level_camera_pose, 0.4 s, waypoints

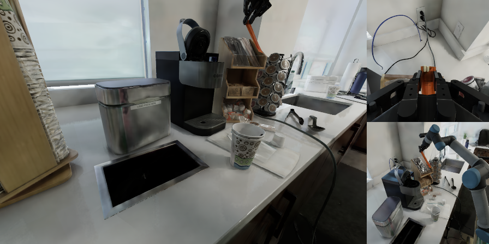R 312 -176 854, -13 76 64, 98 0 20, 19. Camera 305, 1 40 91, 100 -3 0
R578456464487576564598500520019

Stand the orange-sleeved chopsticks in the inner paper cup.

R563440435458553574589510544018
